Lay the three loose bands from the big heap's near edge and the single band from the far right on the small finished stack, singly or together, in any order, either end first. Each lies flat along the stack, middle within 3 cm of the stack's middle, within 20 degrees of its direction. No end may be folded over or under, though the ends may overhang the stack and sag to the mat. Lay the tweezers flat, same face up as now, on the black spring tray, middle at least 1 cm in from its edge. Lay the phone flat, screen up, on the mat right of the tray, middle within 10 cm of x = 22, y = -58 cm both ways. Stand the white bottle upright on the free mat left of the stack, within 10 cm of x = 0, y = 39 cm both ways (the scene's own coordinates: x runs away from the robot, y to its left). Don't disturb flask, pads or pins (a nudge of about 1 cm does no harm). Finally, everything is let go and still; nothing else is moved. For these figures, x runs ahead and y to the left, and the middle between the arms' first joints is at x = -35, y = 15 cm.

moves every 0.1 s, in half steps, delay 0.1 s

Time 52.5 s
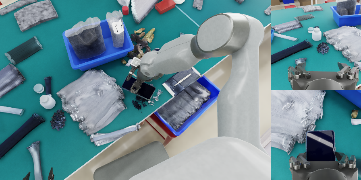C567 R503746359477597510538499593081e561592328 L401719260484558580598498520089e465676130

R625492469500484500490
R628492498499484502490
R634494530502488501490
R631496540500490500490
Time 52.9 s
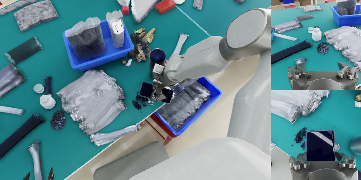C567 R528746358475597506525500597081e576590325 L401719260484558580598498520089e465676130

R627498556500488500490e591516482
R623498567502488501490e595528482
R608500578503512504490
R599502582504534502490
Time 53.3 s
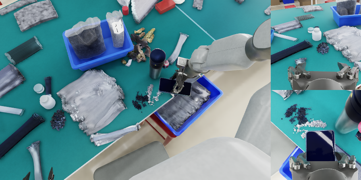C567 R549746368475597505522500598081e589593322 L401719260484558580598498520089e465676130

R587502584504546502490e578542480
R581506586504550502490e581552479
R566506594505554507490
R565506600504554505490
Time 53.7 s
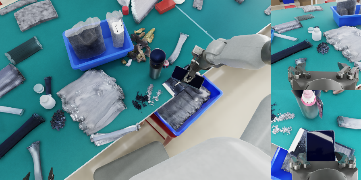C567 R568747388478596517558499581081e600602321 L401719260484558580598498520089e465676130

R566506603504552502490
R566506603504552502490e501548514
R568508602504552502490e492548519
R568510602505552503490
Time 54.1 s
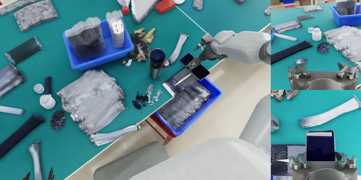C567 R581749408485595526585500553081e600611324 L401719260484558580598498520089e465676130

R566508598504548500490
R560506595503546499490
R552506586504540500490
R547506577504536500490
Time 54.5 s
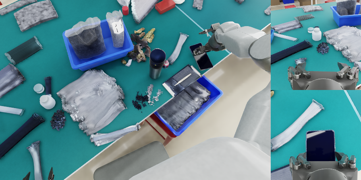C567 R592750424492595531597500526081e594620328 L401719260484558580598498520089e465676130

R534522552502526501490e450558526
R521532538503516499490e450560521
R512542515500504496490
R506544506
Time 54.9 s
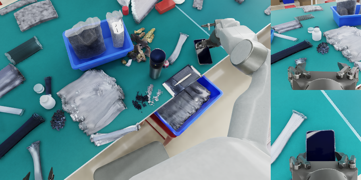C567 R597755431496595532599500513081e587631332 L401719260484558580598498520089e465676130

R501534503
R498522504
R497506505
R497498505
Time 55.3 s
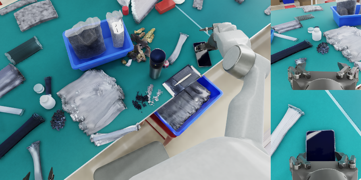C567 R597761431497595532599499513081e585637332 L401719260484558580598498520089e465676130

R497496505
R497496505
R497496505
R497496505
hold
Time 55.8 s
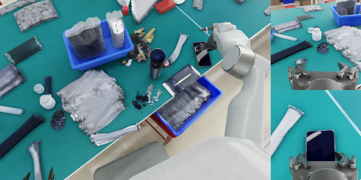C567 R597761432496595532599499513081e585637332 L401719260484558580598498520089e465676130

hold
hold
hold
R500500500500500500514
R500498500500500500509
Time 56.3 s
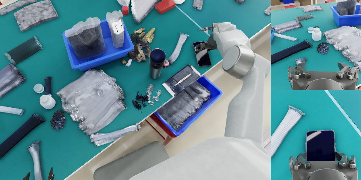C567 R597760432496595532599499513081e585637332 L401719260484558580598498520089e465676130

R500498500500500500508
R501498498
R501492494
R502484492
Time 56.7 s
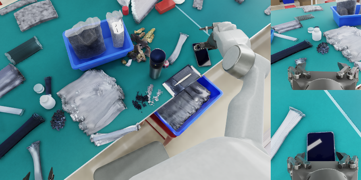C567 R596759432496594533599500513089e586635332 L401719260484558580598498520089e465676130

R507462488
R508446484
R506436485e518424491
R504434484e515426488
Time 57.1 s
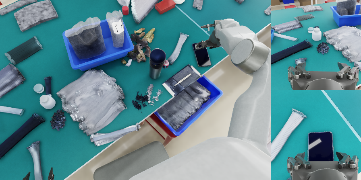C567 R597750430496594533599500513089e589625331 L401719260484558580598498520089e465676130

R507448486
R503462490
R506484489
R504496493
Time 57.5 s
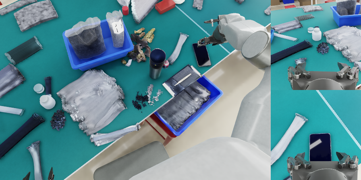C567 R597742428496594533599500513089e591617329 L401719260484558580598498520089e465676130

R506504494
R506504494
R506504494
R506504494
R504502497
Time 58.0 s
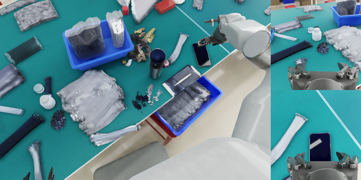C567 R597742428496594533599500513089e591616329 L401719260484558580598498520089e464676130

hold
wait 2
L495504513
L493510526
L486518552
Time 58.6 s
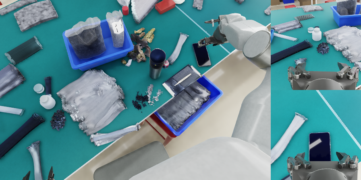C567 R597742427496594533599500513089e592616329 L400719262484558580598498521089e460678132

L479526570502502501500e417532529
L473534594e397540545
L472544605
L471544616503502499500
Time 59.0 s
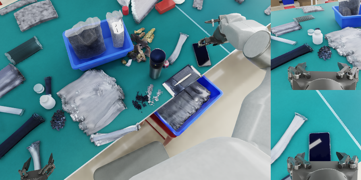C567 R597742428496594533599500513089e592616329 L394727283485557580598499520089e442688144

L468542616e411546587
L466546616502502501500e411534587
L467546614
L465548613502500501500
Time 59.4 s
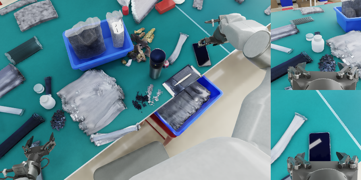C567 R597742428496594533599500513089e592616329 L387736307485556582598499519089e427697163

L463544612
L471542598502500501500e452514587
L474534584e454502575
L480528555
